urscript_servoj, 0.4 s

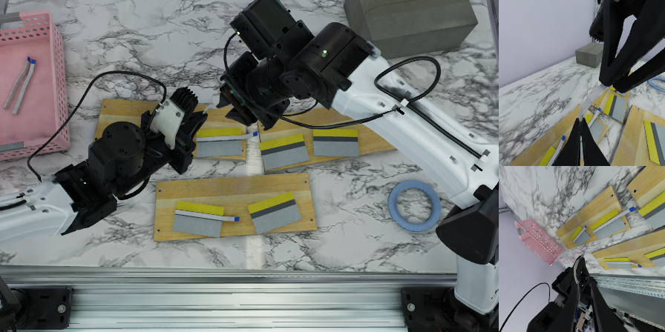R joints 48 121 120 -60 -19 90, 308 16 210, 8 55 -83, -58 -65 -49, 17. L joints -49 93 40 34 -4 -1, 312 63 155, 68 -66 -32, -70 -72 -2, 5. Camera 8 -10 849, 30 -1 -95, 0 -100 1
servoj([0.8347, 2.1073, 2.0913, -1.0490, -0.3270, 1.5644]) # right
rq_move(208) # right
servoj([-0.8484, 1.6217, 0.6990, 0.5891, -0.0756, -0.0131]) # left
rq_move(243) # left

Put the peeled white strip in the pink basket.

servoj([0.9778, 1.9016, 1.6214, -0.8197, -0.2160, 1.4174]) # right
rq_move(142) # right
servoj([-0.5204, 1.3553, 0.8005, -0.0830, 0.0631, -0.0488]) # left
rq_move(255) # left
